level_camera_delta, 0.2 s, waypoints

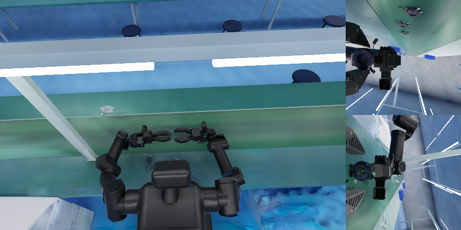R -20 1172 637, -100 0 -4, -4 17 98, 66. L -58 1174 632, 100 0 3, 0 -98 18, 41. Camera 1324, -2 82 57, 100 3 0

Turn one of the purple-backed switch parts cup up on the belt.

R501500501500500500500 L500498501500500500487
